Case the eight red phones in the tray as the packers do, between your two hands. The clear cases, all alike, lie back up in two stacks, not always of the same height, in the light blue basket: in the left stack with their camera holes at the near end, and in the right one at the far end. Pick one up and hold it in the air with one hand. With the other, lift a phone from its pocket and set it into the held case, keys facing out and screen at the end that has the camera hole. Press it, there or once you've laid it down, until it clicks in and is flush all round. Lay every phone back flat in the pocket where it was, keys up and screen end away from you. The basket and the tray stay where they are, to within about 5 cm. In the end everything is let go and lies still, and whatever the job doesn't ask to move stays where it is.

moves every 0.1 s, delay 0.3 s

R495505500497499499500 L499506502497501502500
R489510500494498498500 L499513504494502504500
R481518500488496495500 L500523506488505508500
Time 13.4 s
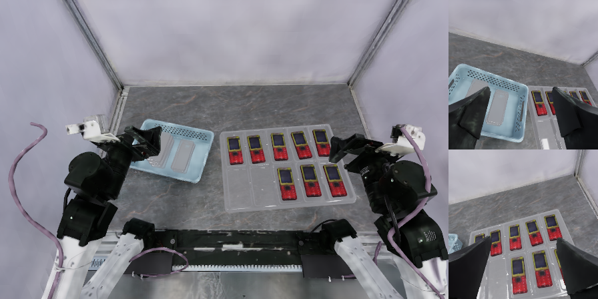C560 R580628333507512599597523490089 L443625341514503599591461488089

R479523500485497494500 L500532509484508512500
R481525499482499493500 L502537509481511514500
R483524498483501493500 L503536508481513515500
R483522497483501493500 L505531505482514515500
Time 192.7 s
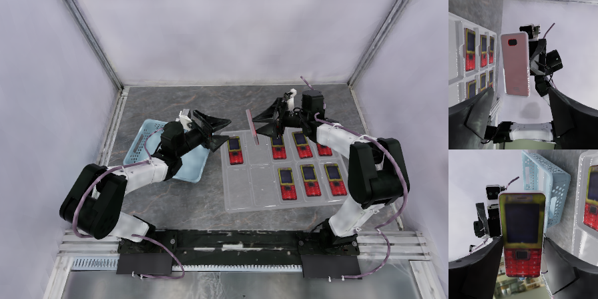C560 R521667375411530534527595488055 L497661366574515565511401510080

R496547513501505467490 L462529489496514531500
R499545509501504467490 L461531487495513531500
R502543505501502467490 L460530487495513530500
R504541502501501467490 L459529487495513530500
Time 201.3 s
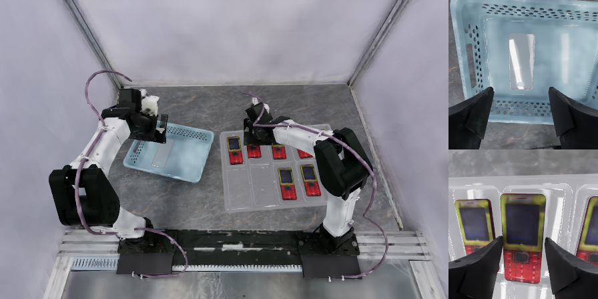C560 R525704379488583554599511506057 L429681369510587548598500481080

R517518494496500494490
R517518494495500494514
R517518494495500494510
R517518494495500494508
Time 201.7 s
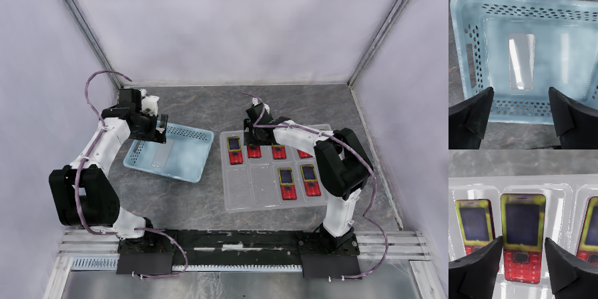C560 R525704379487583555599511506057 L429681369510587548598500481080

R514518493495500495500
R514518493495500495500
R514518492495500495500
R514518492495501495500
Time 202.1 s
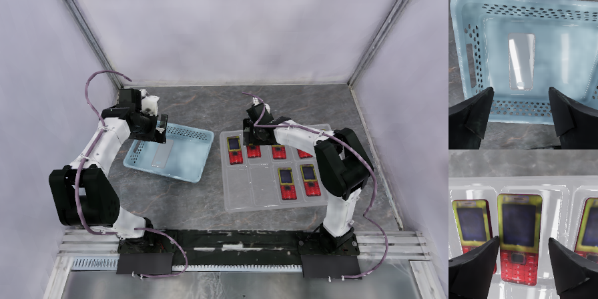C560 R525704380488583555599510507067 L429681369510587548598500481080

R515518492495501495500
R514518492494501495500
R515518492494501495500
R515518492494501495500
R515518492494501495500
R515518492494501495500
R515518492494501495500
R515518492494501495500
R515518492494501495500
R515518492494501495500
R514518492494501495500
R515518492494501496500
R500500500500500500500
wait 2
R503501501
R503501501500501500481
R503501501500501500481
R504501500499501499486
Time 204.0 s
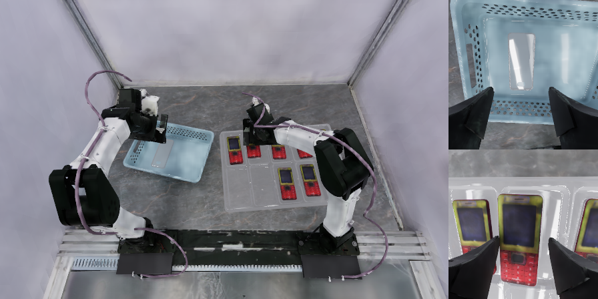C560 R525704380488582555599510507066 L429681369510587548598500481080

R506502500499501499490
R506502500499501499491
R505502500499501499491
R503494498499502499490
